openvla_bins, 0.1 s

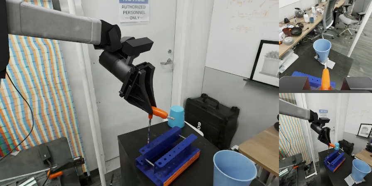R 32 44 455, 74 61 -27, -56 35 -75, 16. Camera 455, -3 -91 -41

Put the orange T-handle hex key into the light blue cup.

128 125 127 128 128 128 0
